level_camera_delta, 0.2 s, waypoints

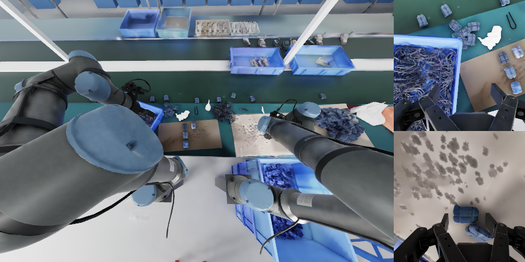R 486 728 265, 0 100 0, 72 0 69, 67. L -297 540 317, 6 97 24, 96 1 -28, 87. Camera 759, -2 93 37, 100 2 0

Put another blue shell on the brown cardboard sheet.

R500509499500499500501 L500500500500500500501
